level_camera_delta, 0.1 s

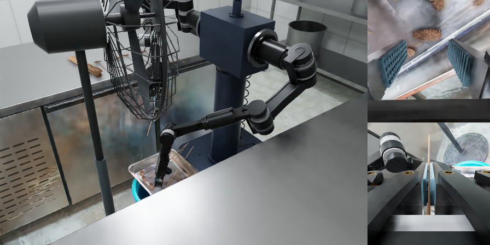R -124 781 1276, 5 61 -79, -66 61 43, 1. L -134 1150 1129, -23 97 -3, 5 -2 -100, 50. Camera 1522, 0 56 83, 100 0 0

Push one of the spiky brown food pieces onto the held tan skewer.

R500500500500500500499 L500499502500500501501
